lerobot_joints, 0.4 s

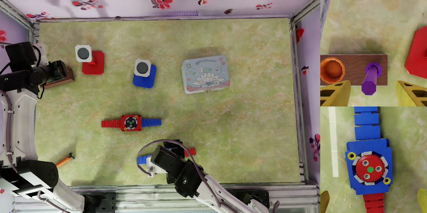R joints 57 98 67 -49 -4 -37, 179 -14 74, 4 18 -98, 100 7 5, 92. L joints 12 127 114 -52 -1 -2, 523 412 115, 40 11 -91, 24 -97 -1, 46. Camera 307 20 862, 9 0 -100, -2 -100 0
{"right_j1.pos": 56.7, "right_j2.pos": 97.5, "right_j3.pos": 67.0, "right_j4.pos": -48.8, "right_j5.pos": -3.6, "right_j6.pos": -36.6, "right_grip.pos": 99, "left_j1.pos": 11.7, "left_j2.pos": 127.3, "left_j3.pos": 113.6, "left_j4.pos": -51.7, "left_j5.pos": -1.1, "left_j6.pos": -2.1, "left_grip.pos": 49}

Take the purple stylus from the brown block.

{"right_j1.pos": 56.7, "right_j2.pos": 97.5, "right_j3.pos": 67.0, "right_j4.pos": -48.8, "right_j5.pos": -3.6, "right_j6.pos": -36.6, "right_grip.pos": 100, "left_j1.pos": 11.8, "left_j2.pos": 128.7, "left_j3.pos": 112.3, "left_j4.pos": -49.5, "left_j5.pos": -1.0, "left_j6.pos": -2.1, "left_grip.pos": 49}
